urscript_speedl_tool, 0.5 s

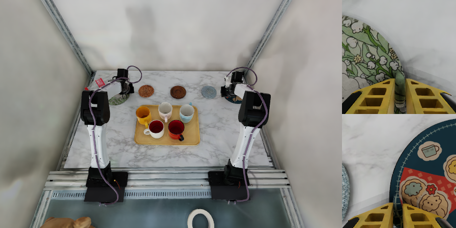R 374 836 655, 2 85 53, 100 -3 1, 9. L -288 837 673, -7 84 53, 99 0 13, 9. Camera 852, 1 86 50, 100 -1 0

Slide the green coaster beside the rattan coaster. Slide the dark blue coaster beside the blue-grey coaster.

speedl(in_tool([0.005, 0.001, 0.011, 0.00, -0.01, 0.00]), a=5) # right
rq_move(179) # right
speedl(in_tool([0.003, 0.002, 0.010, -0.01, 0.00, 0.01]), a=5) # left
rq_move(178) # left
